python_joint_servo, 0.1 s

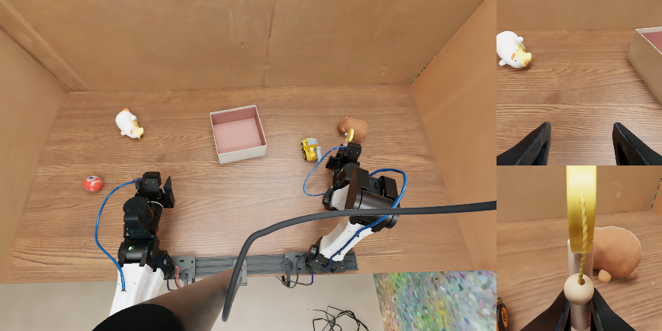R joints -22 111 23 76 -4 -3, 395 -399 91, 93 -31 -21, -31 -95 4, 12. L joints 0 29 13 -7 0 1, 265 249 154, 92 -1 -39, -1 -100 0, 48. Camera 5 -16 893, 38 -3 -92, -4 -100 1
right.servo_j([-0.381, 1.931, 0.400, 1.321, -0.062, -0.046])
right.gripper.move(0.012)
left.servo_j([0.005, 0.503, 0.219, -0.115, 0.003, 0.016])
left.gripper.move(0.048)

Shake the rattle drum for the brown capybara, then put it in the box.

right.servo_j([-0.374, 1.977, 0.423, 1.372, 0.070, -0.009])
right.gripper.move(0.000)
left.servo_j([0.002, 0.503, 0.228, -0.114, 0.001, 0.015])
